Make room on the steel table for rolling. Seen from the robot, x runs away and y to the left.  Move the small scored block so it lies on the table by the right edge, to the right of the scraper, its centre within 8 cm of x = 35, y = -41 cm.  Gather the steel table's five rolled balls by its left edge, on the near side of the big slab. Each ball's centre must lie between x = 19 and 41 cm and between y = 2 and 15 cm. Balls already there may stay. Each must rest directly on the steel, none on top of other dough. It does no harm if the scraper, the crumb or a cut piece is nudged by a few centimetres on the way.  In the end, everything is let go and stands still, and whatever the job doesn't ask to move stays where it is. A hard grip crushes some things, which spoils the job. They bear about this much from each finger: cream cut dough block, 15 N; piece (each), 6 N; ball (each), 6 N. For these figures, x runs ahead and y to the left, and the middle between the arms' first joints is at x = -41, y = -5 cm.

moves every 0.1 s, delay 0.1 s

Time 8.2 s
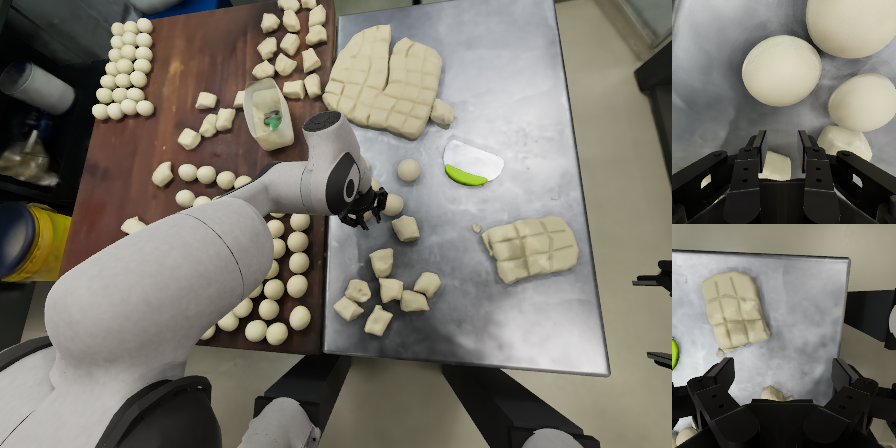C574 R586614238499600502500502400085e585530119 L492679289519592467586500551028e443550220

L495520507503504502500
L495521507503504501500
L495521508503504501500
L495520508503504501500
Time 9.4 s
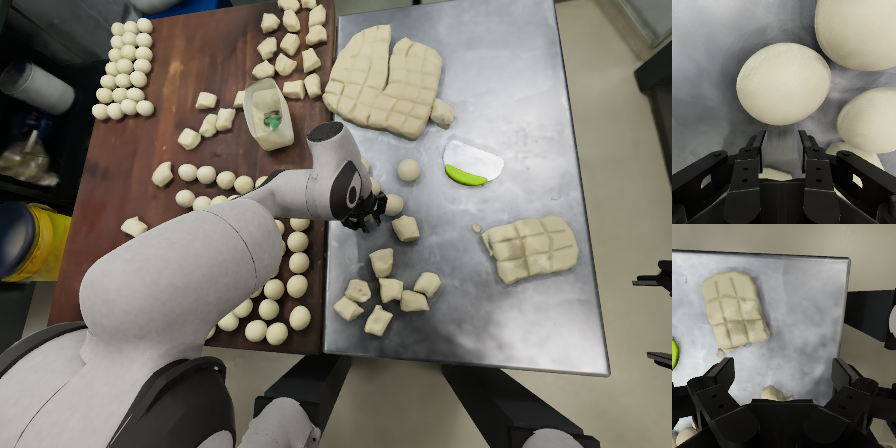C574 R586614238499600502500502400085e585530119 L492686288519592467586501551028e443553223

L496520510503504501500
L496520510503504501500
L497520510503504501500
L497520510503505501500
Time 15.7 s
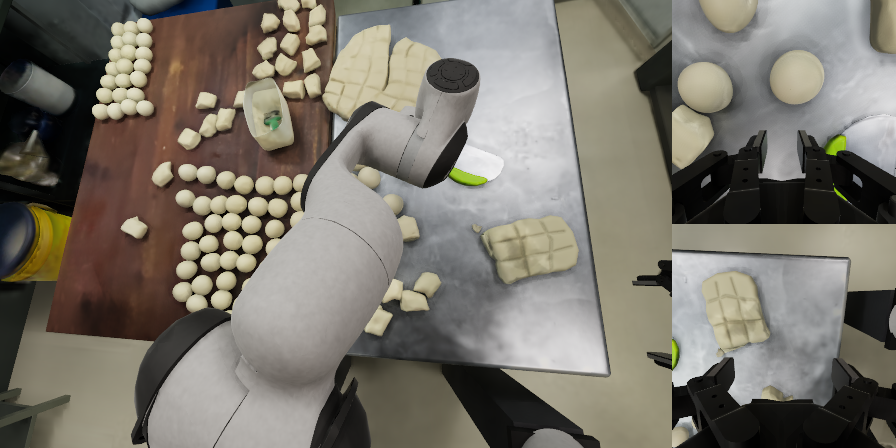C574 R586614238499600502500502400085e585530119 L528670318502600498554500584028e470566221

L506512514504495507500
L506513513504495507500
L506513513504495507500
L503511513504497506500
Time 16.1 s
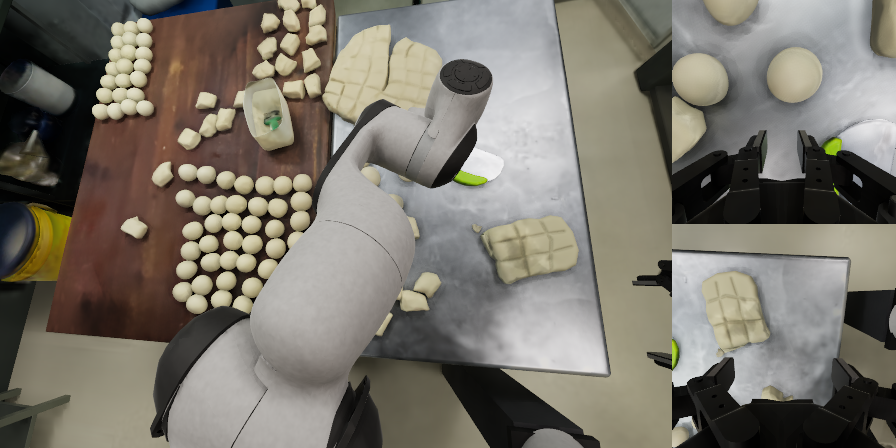C574 R586614238499600502500502400085e585530119 L530672318499600499548501587028e472568222

L500510513504499505500
L498508512503500504500
L497507512503500504500
L497507512503500504500
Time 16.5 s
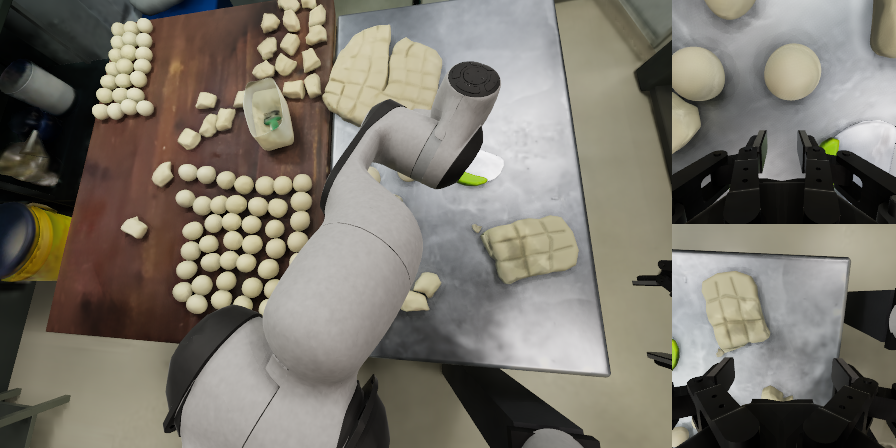C574 R586614238499600502500502400085e585530119 L531672318499600500547501588028e473570222

L497507511503501504500
L498507509502501503500
L500506506
L501503504
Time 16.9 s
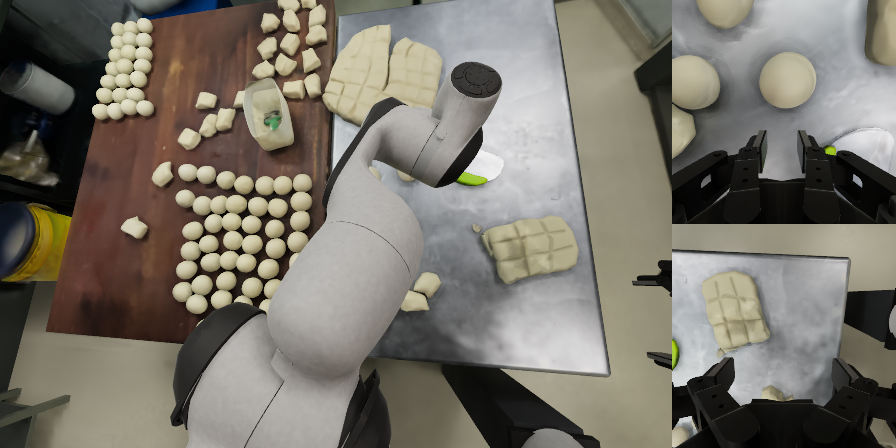C574 R586614238499600502500502400085e585530119 L530674321496600502547501588028e474571222

hold
L500498500
L499497499
L499498498
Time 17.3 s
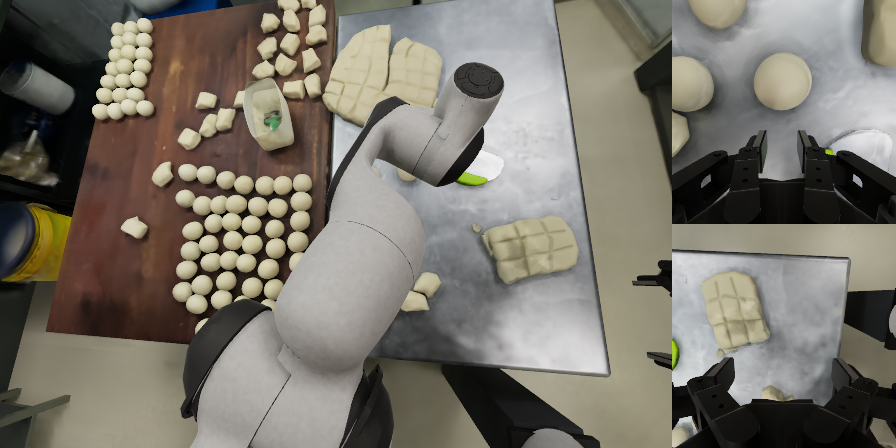C574 R586614238499600502500502400085e585530119 L531675322495600502548500588028e474573223

L498498498
L499499498
L499499498
L499499498
L499499498
L499499498
L499499498
L499499498
L499499498
L499499498
L499499498
L499500498
L499500498
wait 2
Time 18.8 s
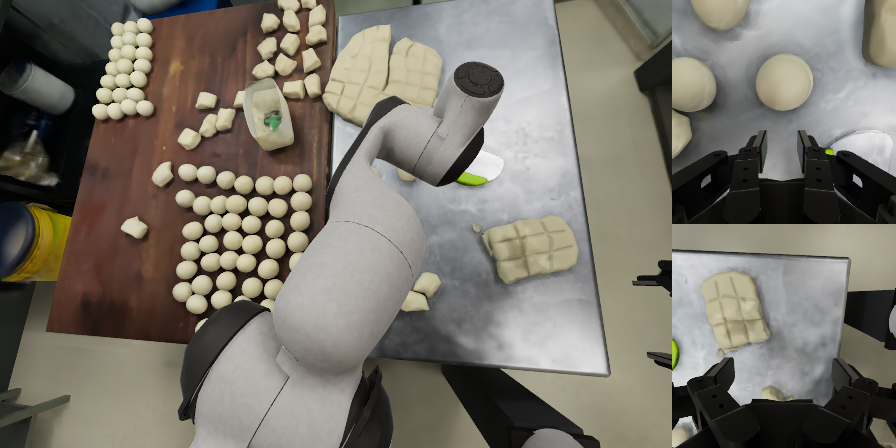C574 R586614238499600502500502400085e585530119 L530674321495600502548501588028e474573223

hold
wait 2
L500515502
L498529502500501500500
L499535504
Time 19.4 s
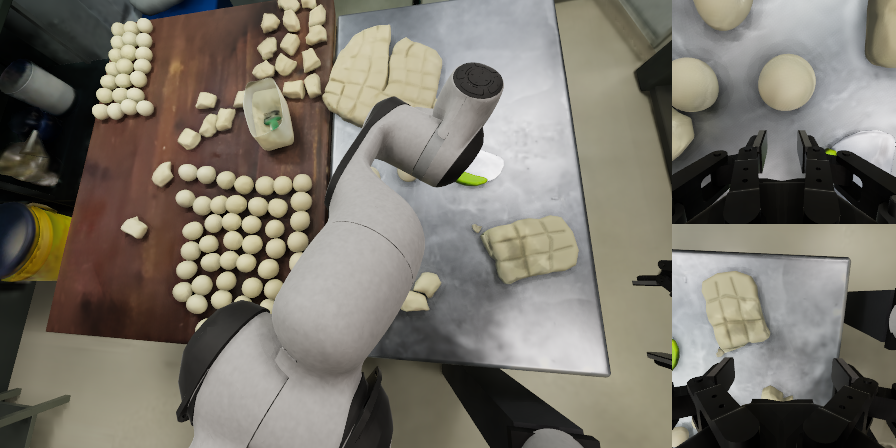C574 R586614238499600502500502400085e585530119 L530675321495600501548501588028e474573223

L501538506
L502533508
L503526509
L499516511
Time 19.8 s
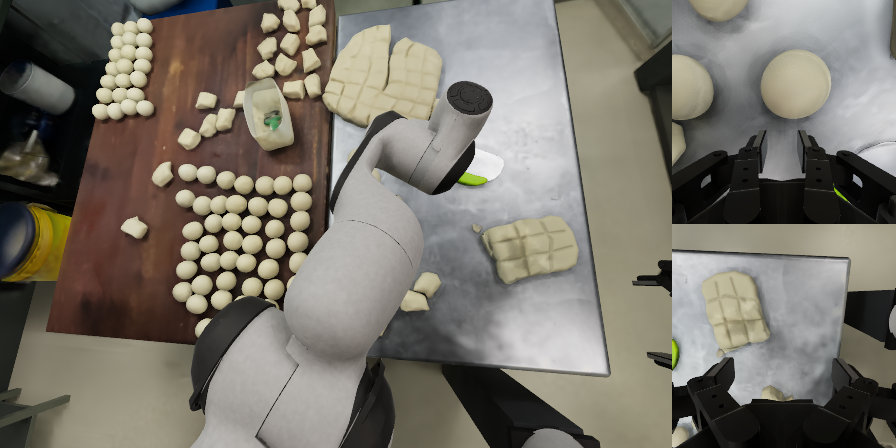C574 R586614238499600502500502400085e585530119 L529685319494600500548503588028e475576224

L496509512
L487506517502501498500
L479505520502502498500
L472505522501503498500
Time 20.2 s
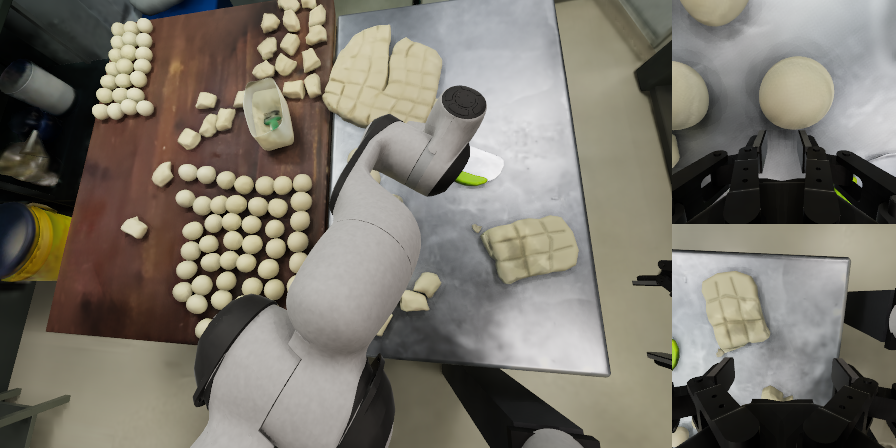C574 R586614238499600502500502400085e585530119 L527686321494600501547502588028e474577225

L467506523501503498500
L465506523500503498500
L465506522500503498500
L467505522500503498500
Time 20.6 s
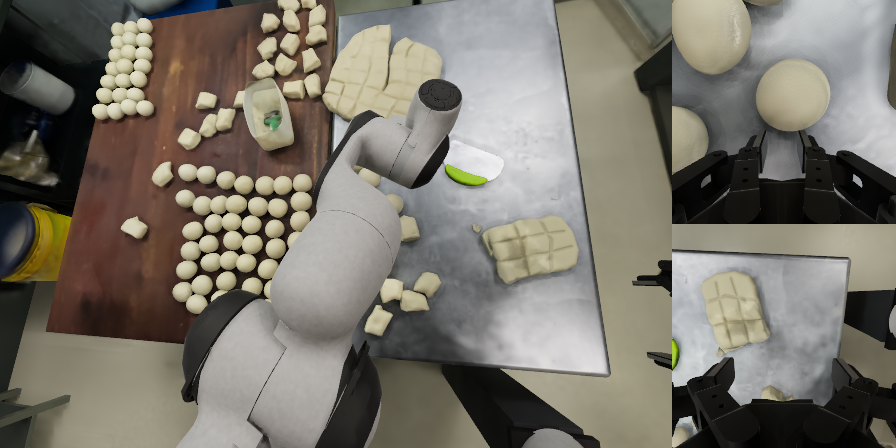C574 R586614238499600502500502400085e585530119 L517686326494600502548501588028e471577227

L468505522500502498500
L470505523
L470505524
L471505525
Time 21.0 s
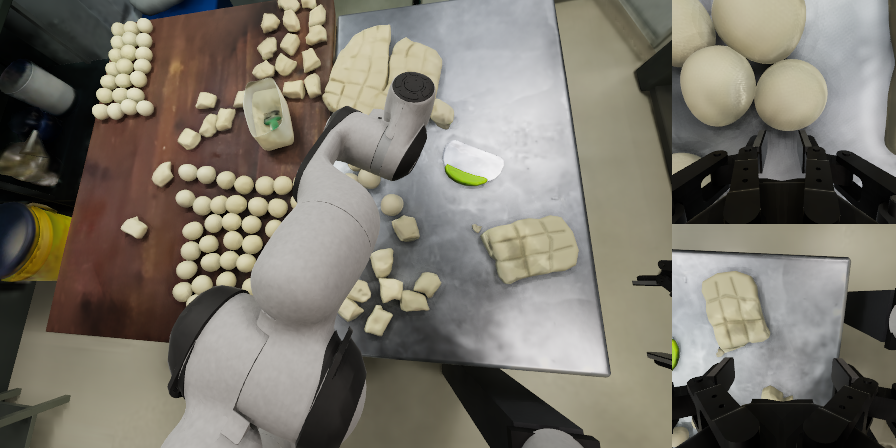C574 R586614238499600502500502400085e585530119 L507686331493600502548502588028e467577229

L470505527
L474506525
L480507523
L493504517
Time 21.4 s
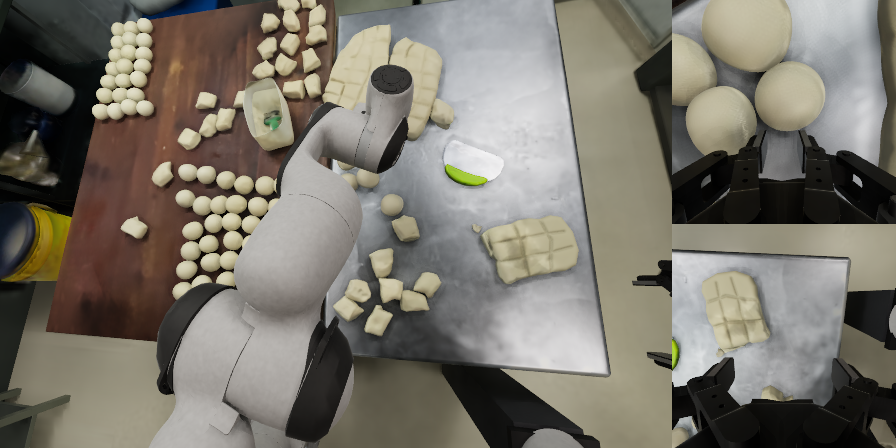C574 R586614238499600502500502400085e585530119 L499685336494600502547501588028e464577230

L504501512
L509484507
L512467505
L518459492499494499500
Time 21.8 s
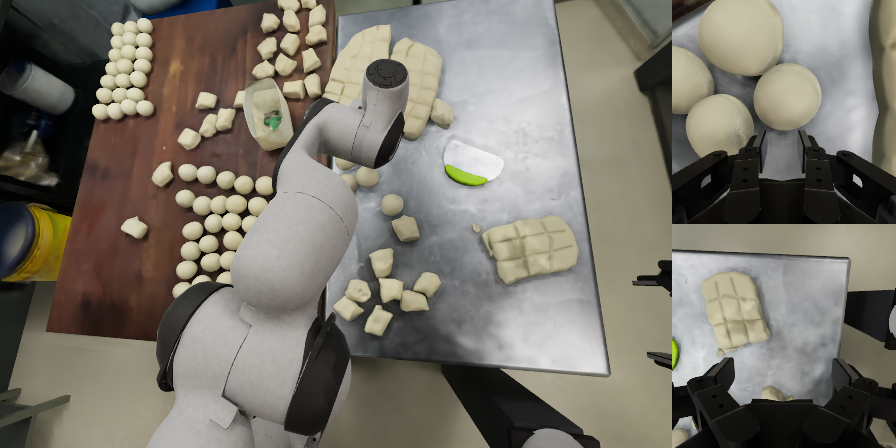C574 R586614238499600502500502400085e585530119 L499682338494600502547501588028e463576230

L522455477499486498500
L525465464499481498500
L525477454499479499500
L519488456498481499500
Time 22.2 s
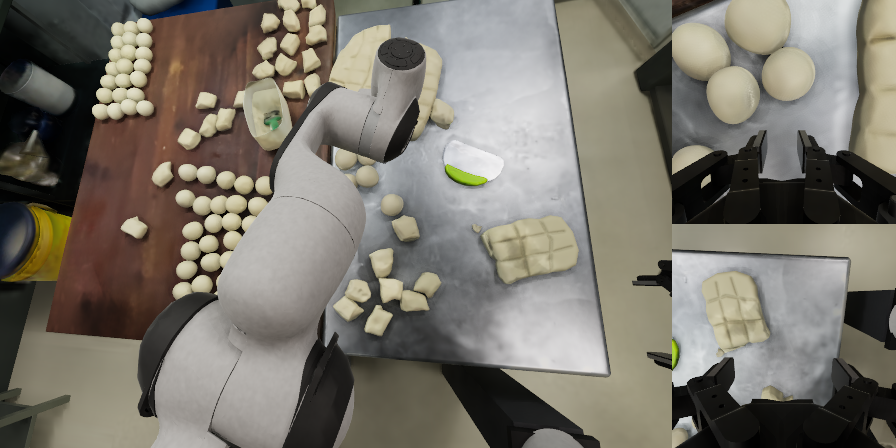C574 R586614238499600502500502400085e585530119 L505671333494600503537500593028e465570226

L518496456499481498500
L518501458500480498500
L516503463500482498500
L516505466500483498500
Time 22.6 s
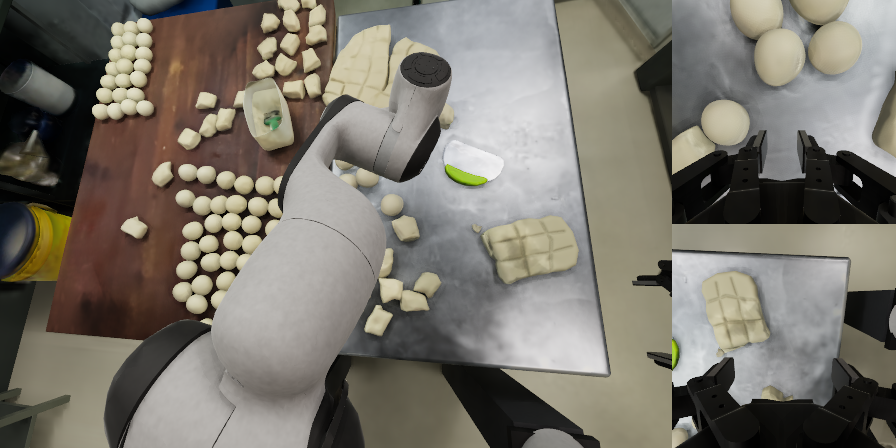C574 R586614238499600502500502400085e585530119 L511669319493600500516501599028e469560219

L516506470500485497500e517487478
L514506475501486497500e519490479
L512506480501489498500
L511505484501490498500
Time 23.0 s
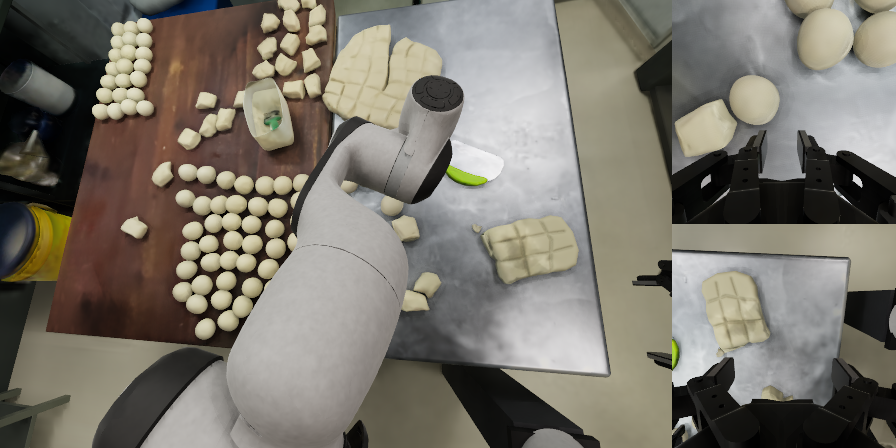C574 R586614238499600502500502400085e585530119 L515671310493600499502501600028e472557214

L510503490501493498500
L508503494501492497500e515500488
L507503496501491497500e518503487
L507504496502490498500
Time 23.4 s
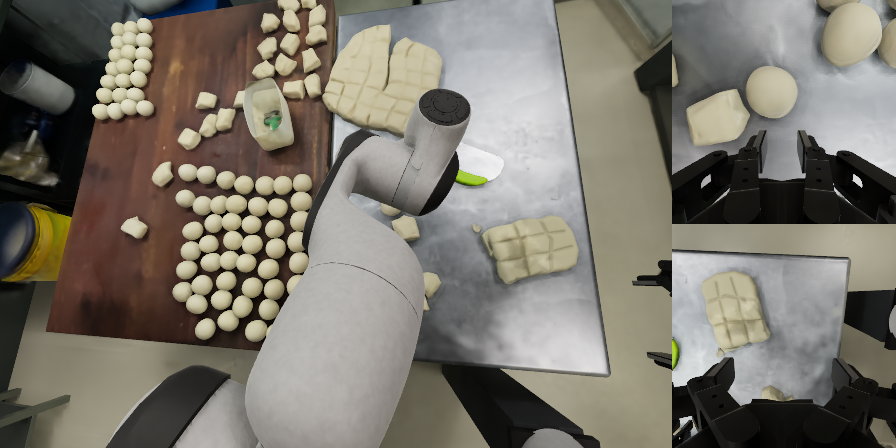C574 R586614238499600502500502400085e585530119 L516671307495600498494502600028e476556210

L509507496502491499500
L511509496502491499500
L510509498501492498500e520510490
L509507501501494498500e518510492
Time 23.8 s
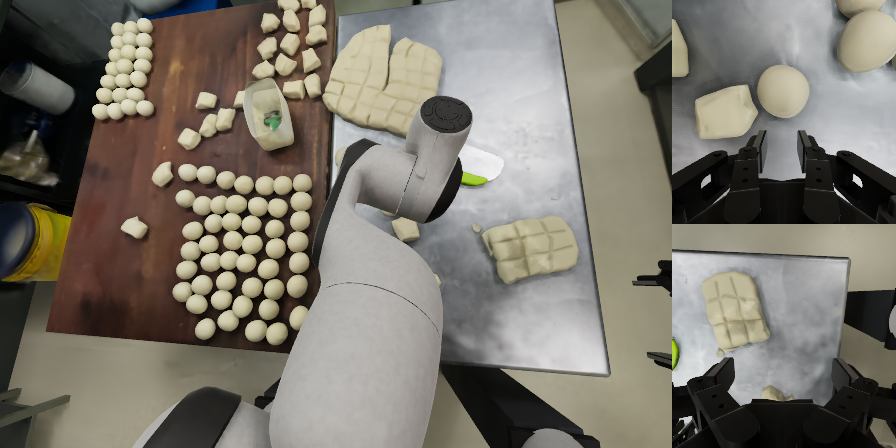C574 R586614238499600502500502400085e585530119 L517672304495600497485502599028e479556207

L507506504502497499500
L508506505
L508506505
L507506506
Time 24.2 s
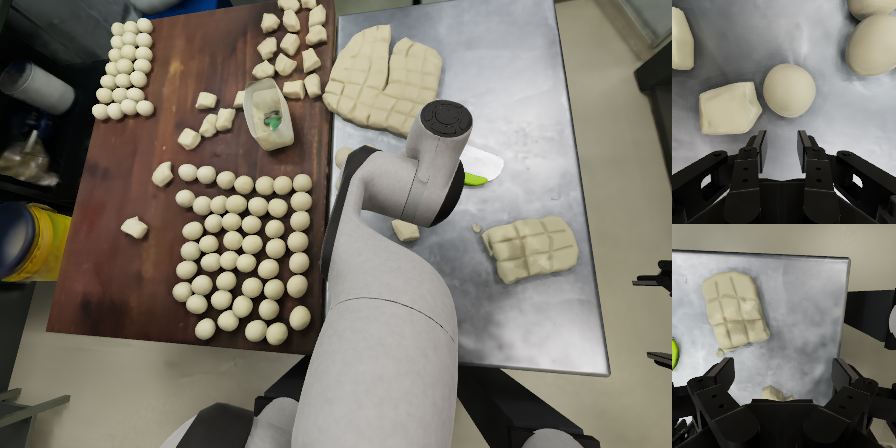C574 R586614238499600502500502400085e585530119 L517672303494600498482501598028e481556205

L507506506
L506505506
L506504506
L505502506
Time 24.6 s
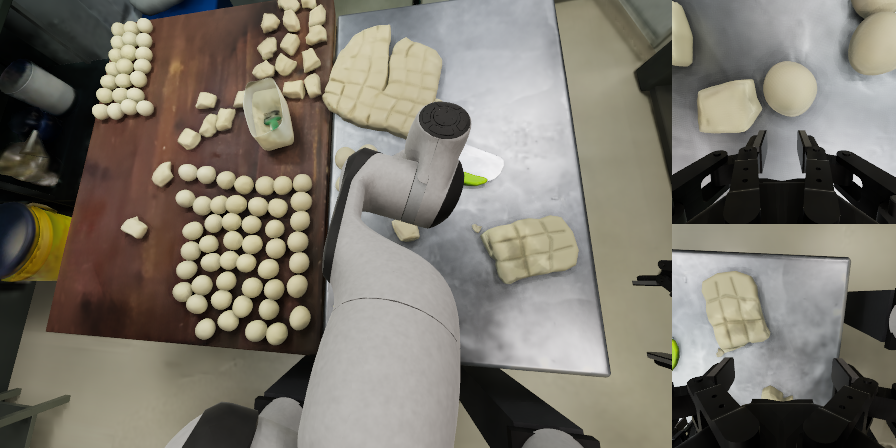C574 R586614238499600502500502400085e585530119 L518674303495600499481501598028e482557205

L504500505
L502499504
L500499502
hold
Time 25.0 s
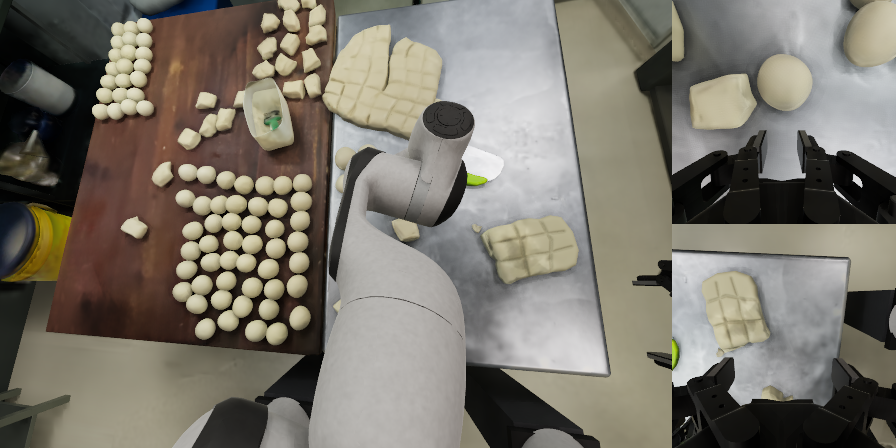C574 R586614238499600502500502400085e585530119 L519674305495600500483500598028e483558205

L499499499
L499499498
L499500498
L499500498
L499500498
L499500498
L499500498
L499500498
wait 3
L498514500500499499500
L498528501500497498500
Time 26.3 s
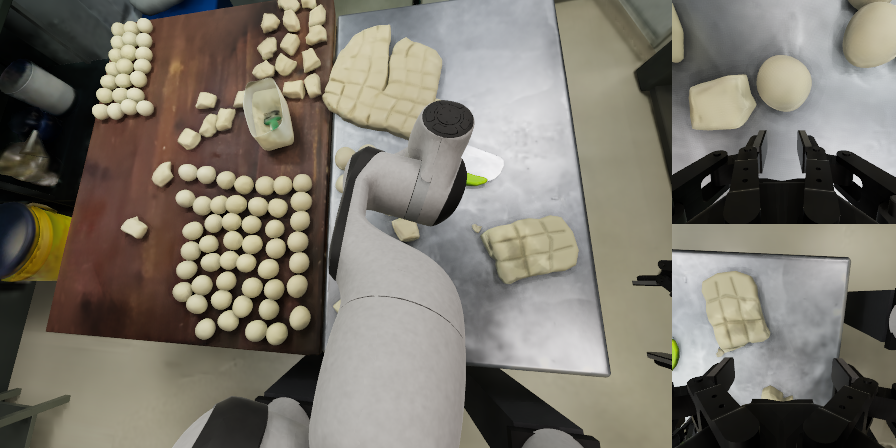C574 R586614238499600502500502400085e585530119 L519674305495600499482500598028e483559206

L498535502500498498500
L499537504e517524503
L501530505e519523499
L502522506
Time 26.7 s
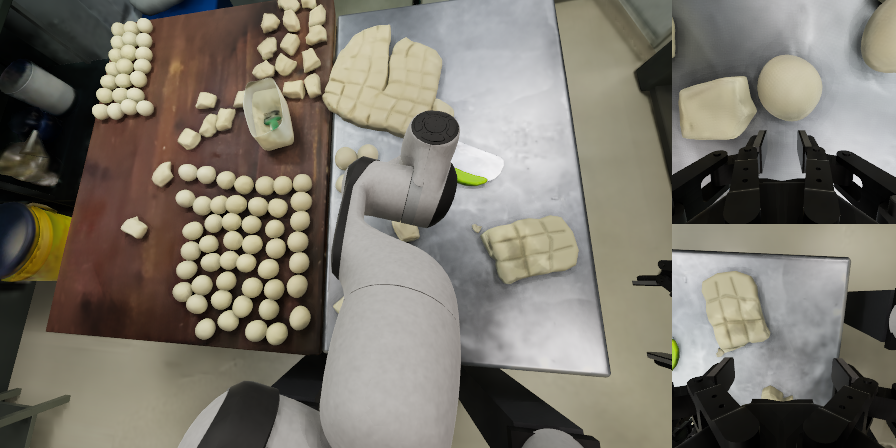C574 R586614238499600502500502400085e585530119 L518682304498600496480503598028e484562207

L499512505504501502500
L496505503504501501500
L488501500504508501500e510500488
L481500498503515501500e507494487
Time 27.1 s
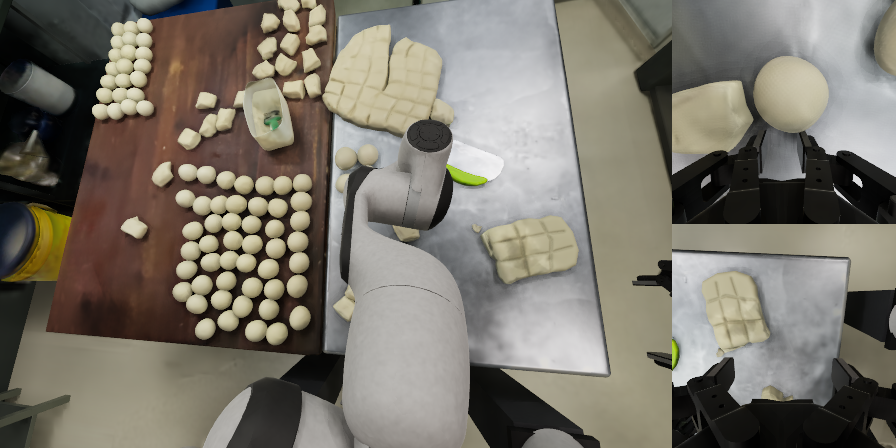C574 R586614238499600502500502400085e585530119 L517687304499600496482504598028e487565207

L476500495503521501500
L474502493503524502500
L473502492503525501500
L471500491502525501500
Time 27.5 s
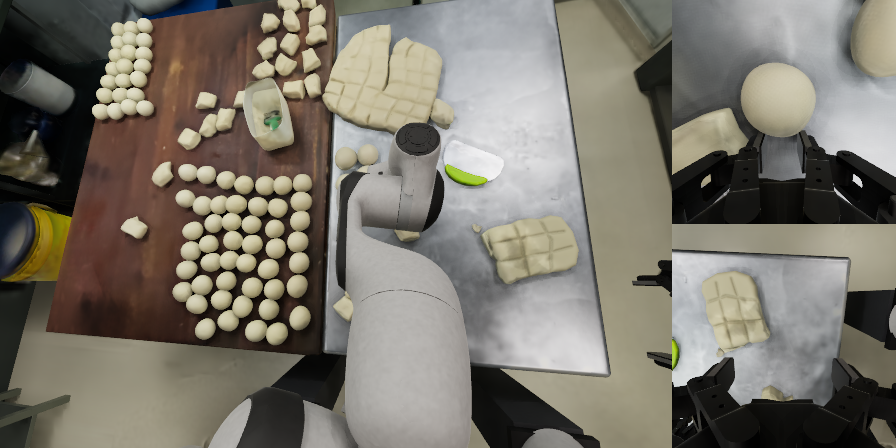C574 R586614238499600502500502400085e585530119 L512687304498600498502502600028e488564206

L468498493502525501500
L465497495502526500500
L463497501502526500500
L462497505501525501500
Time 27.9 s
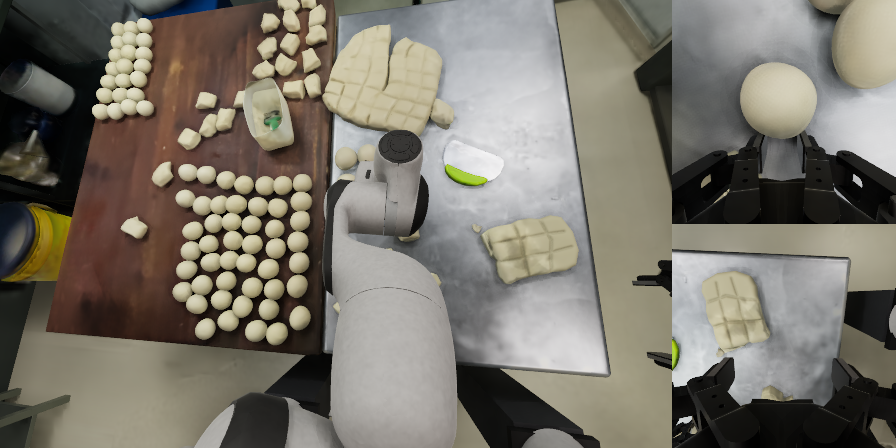C574 R586614238499600502500502400085e585530119 L504688303499600499530501595028e485562207

L464497509501523501500
L467497512502521501500
L472497513502514501500
L476497513502508502500
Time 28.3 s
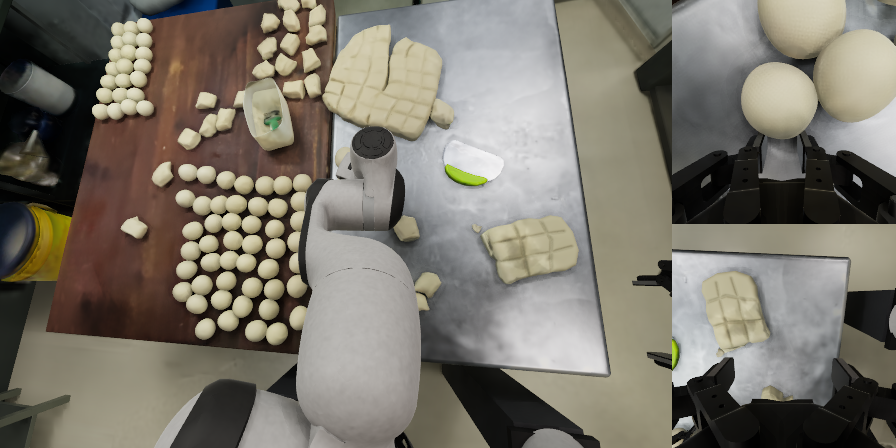C574 R586614238499600502500502400085e585530119 L495689306500600499547501588028e481560210

L493490503502505502500
L508484495503503503500
L513467492503503504500
L514451490504502505500
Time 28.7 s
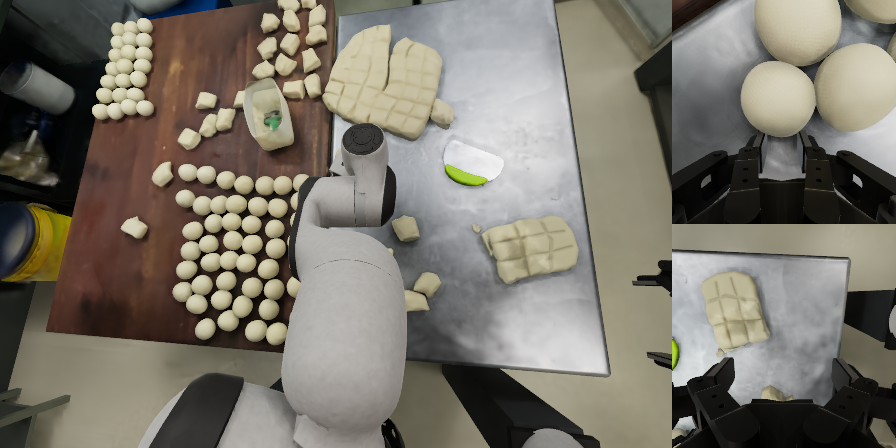C574 R586614238499600502500502400085e585530119 L493687308500600499552501586028e479559210

L510439492505500508500
L504433493505499509500
L503434498505498510500
L503438503505498511500
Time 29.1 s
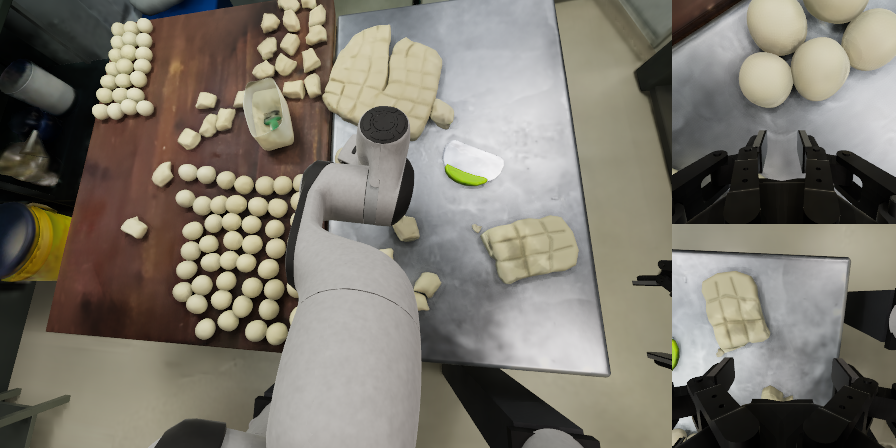C574 R586614238499600502500502400085e585530119 L498669309494600504554500584028e479552203

L504452507506498511500
L506465511507498511500
L504481509505498509500
L501491505504498508500
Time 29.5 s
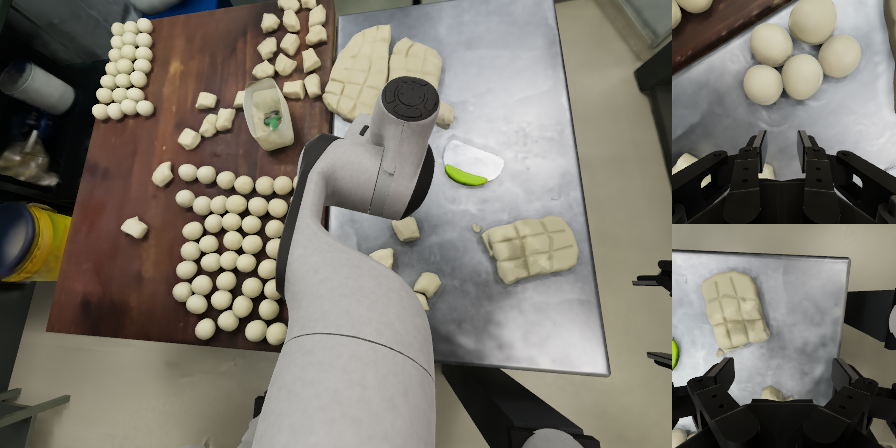C574 R586614238499600502500502400085e585530119 L500657310488599508554499584028e479549199

L498497504503498506500
L496499504502497506500
L495499504502497506500
L496499504502497506500
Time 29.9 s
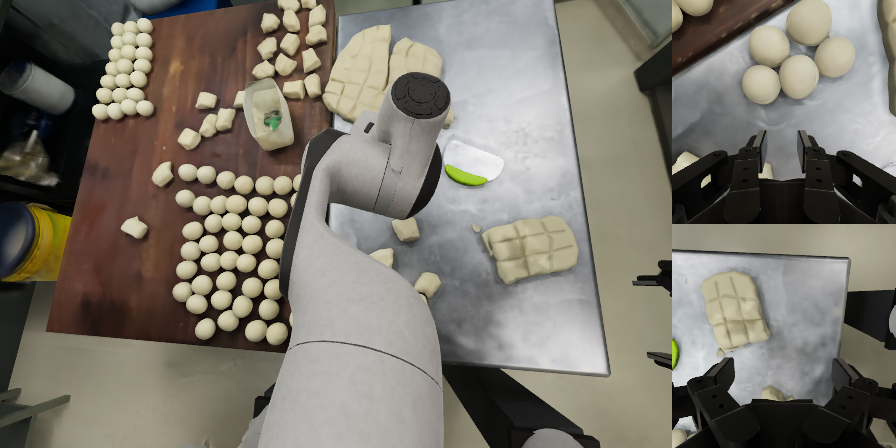C574 R586614238499600502500502400085e585530119 L500656311486599509554500584028e479549199

L498499504502498504500
L500500502502499503500
hold
hold
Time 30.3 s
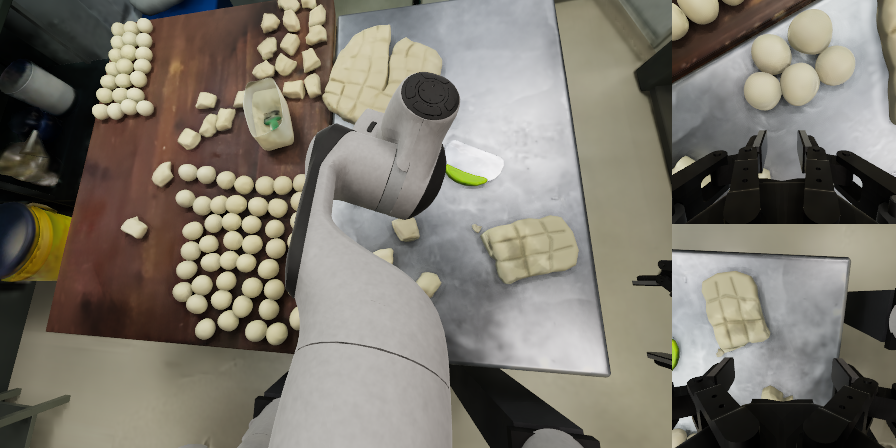C574 R586614238499600502500502400085e585530119 L500656312482598510552501585028e480549199

hold
hold
hold
hold
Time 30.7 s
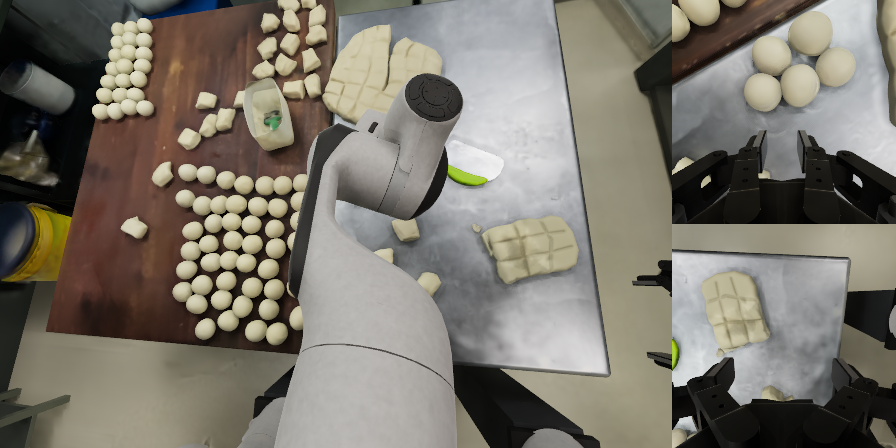C574 R586614238499600502500502400085e586530119 L500656312481598511552501585028e481550198

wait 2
R501500500e501500500
R505498501501500499500e504501498
R512496503503501498500e509502496
R520493505504501496500e515503494
R528490507507501495500e522505491
R532487509509502495500e530508488
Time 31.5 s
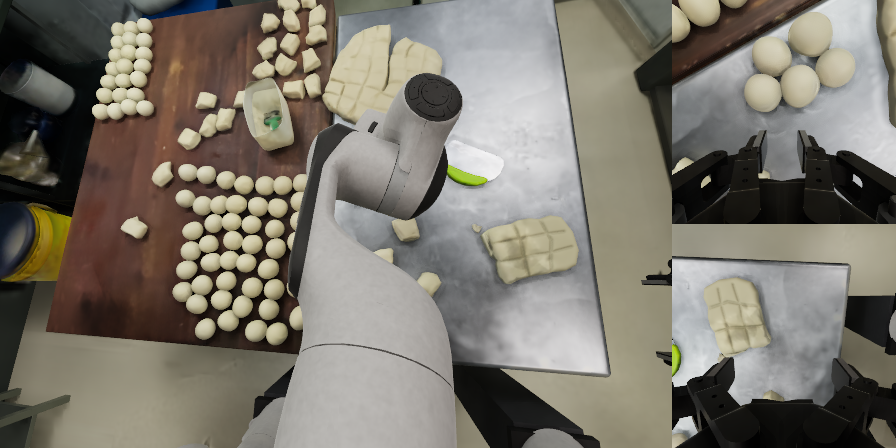C574 R590614239501600503500503400085e587530118 L500656312481598511552501585028e481550198

R536486511510502495500e536510485
R539487512512502494500e542513484
R541489514513502495500e547516485
R540493515513502495500e551518486
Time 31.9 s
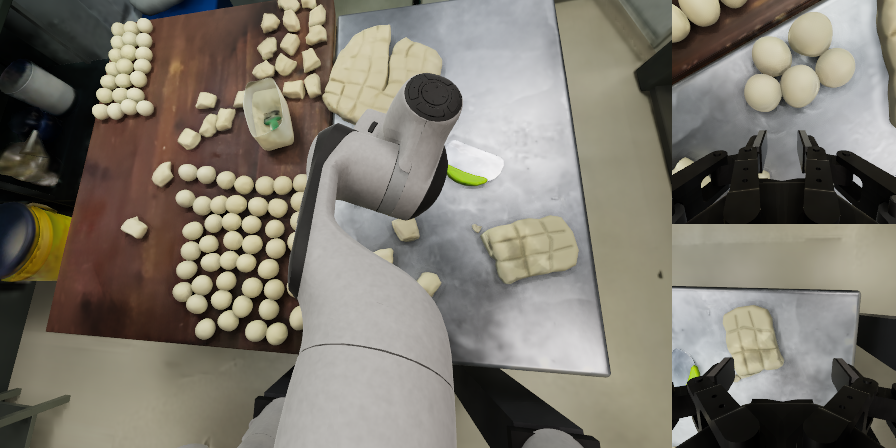C574 R604610243509599512498512401085e598533116 L500656312481598511552501585028e481550198

R539499516513501496500e555521488
R537506518514501497500e559525490
R533513520514500498500e562528493
R527521522514499500500e565532497
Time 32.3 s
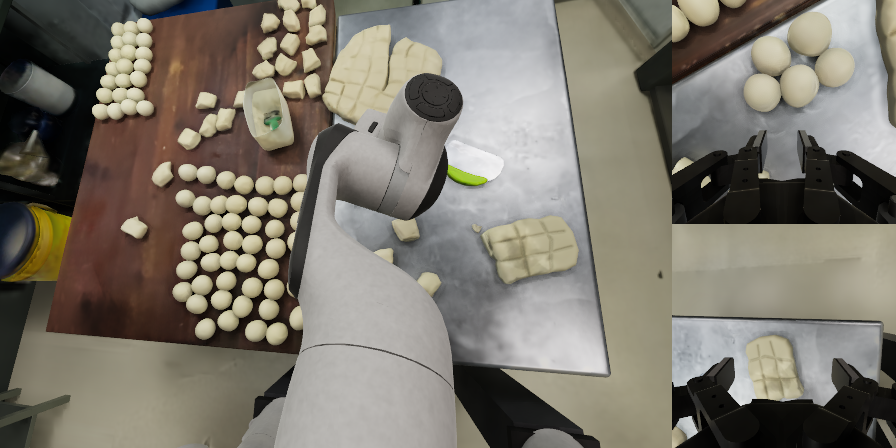C574 R617611247515597521498522402085e610536115 L500656312481598511552500585028e481550198

R520528523513497501500e566536501
R512535524512496503500e567539506
R504541525511495504500e566542510
R494547526511494505500e564544515
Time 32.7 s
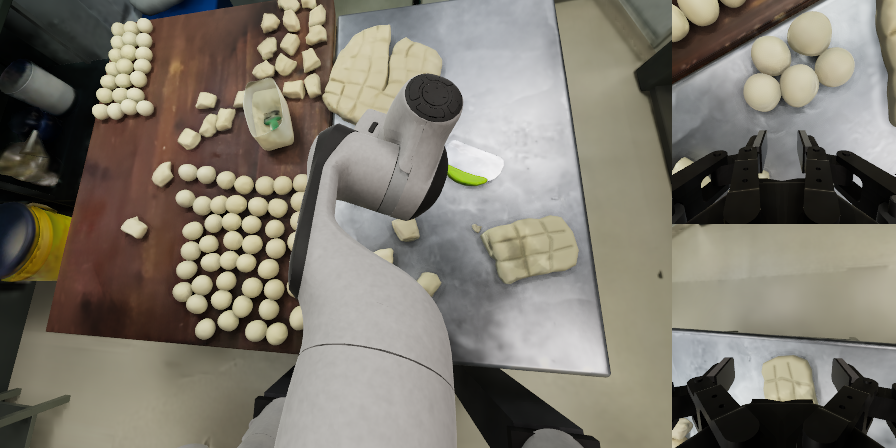C574 R627620254517593531500532405085e627544117 L500656312481598511552500585028e481550198

R485552525510493506500e561546519
R476556523509492507500e557548522
R468558520508491507500e553549525
R461559517508490508500e548549526
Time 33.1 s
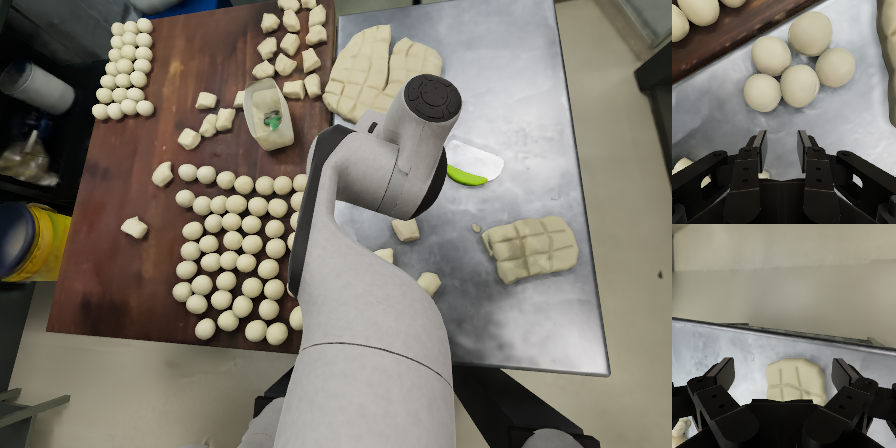C574 R625637260513591539506539408085e643554124 L500656312482598511552500585028e481550198

R455558513507490508500e543548527
R451556508506490509500e538547528
R450552504505490509500e533545527
R450548501504491509500e528542526
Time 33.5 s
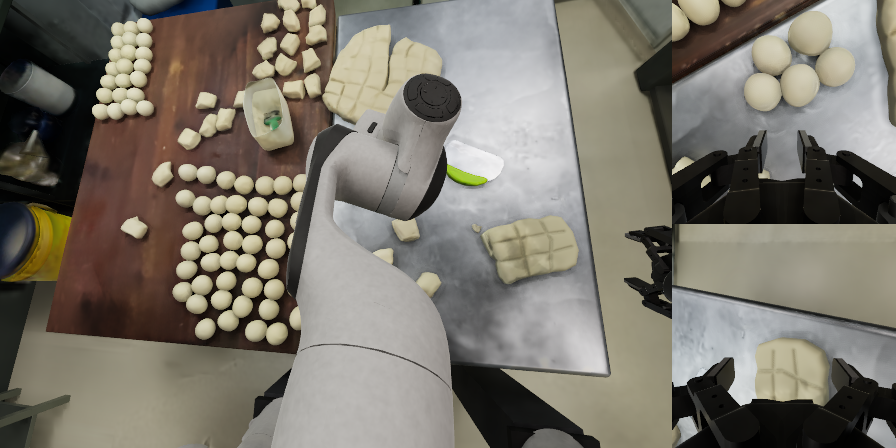C574 R614656263503590544514543411085e655565133 L500656312482598511552500585028e481549198

R453542499504491508500e523539524
R457536498503492507500e519535521
R463529497503494506500e515530518
R471521498503496505500e511525513
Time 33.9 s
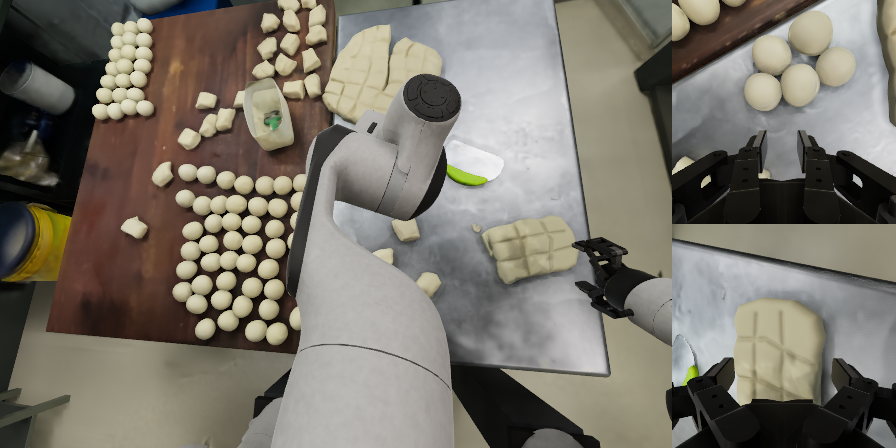C574 R599671260493589544520545413085e661573141 L500656311482598511552500585028e480549198

R479513500503497505500e508519508
R487506502503499504500e505514504
R493501504503500503500
R496499505502500502500
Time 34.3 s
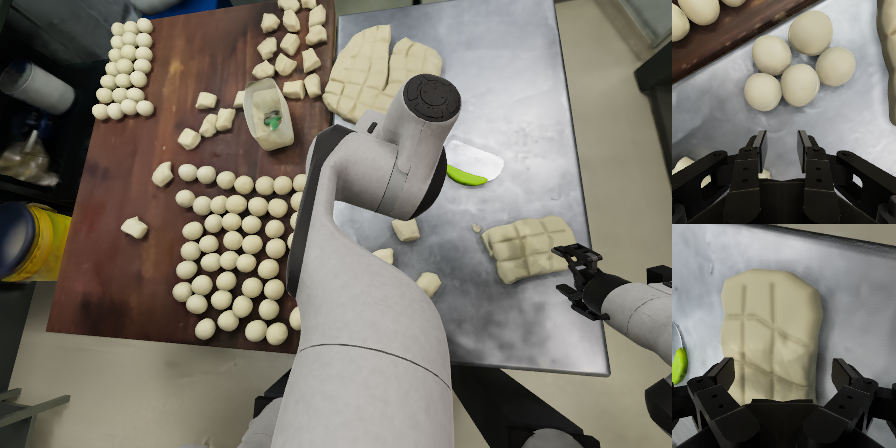C574 R595675259490589544522546414085e663577144 L500656311482598511552500585028e480549198

R497499505
R497499505
R497499505
R498500505
R498500504
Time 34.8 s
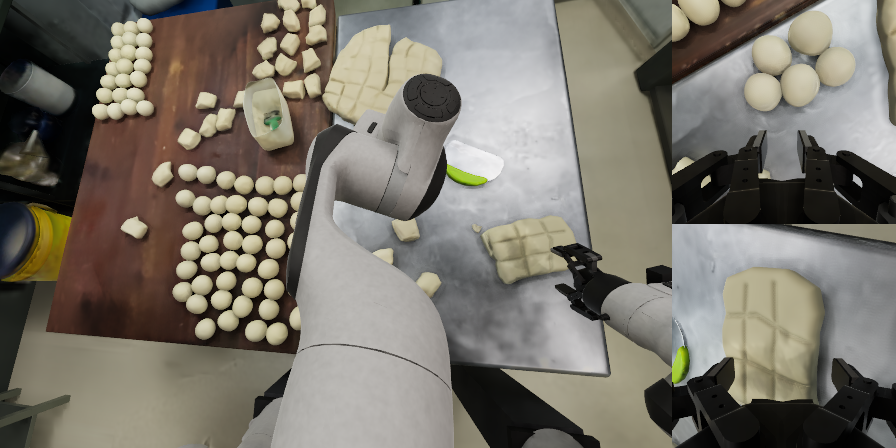C574 R595674259489589545522546414085e663577144 L500656311482598511552500585028e480549198

R499501504
R500501503
R501501503
R502500502
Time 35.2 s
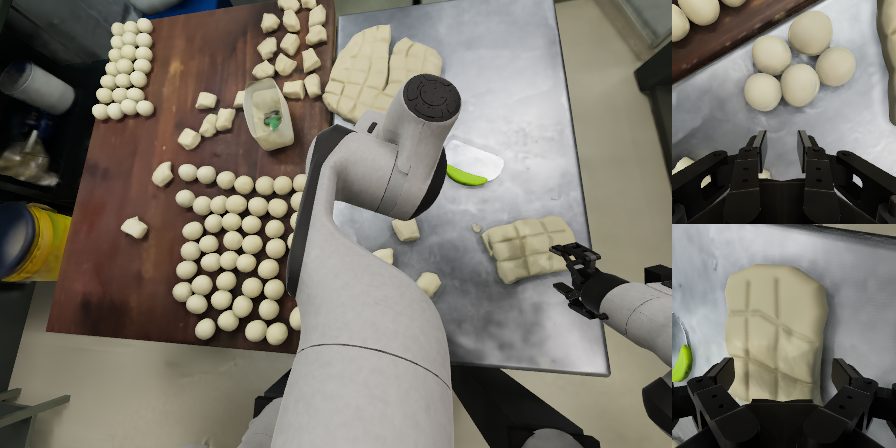C574 R594674260488588546521547414085e663578144 L500656311482598511552500585028e480549198

hold
hold
hold
hold
R502508500 L492495491500500500540
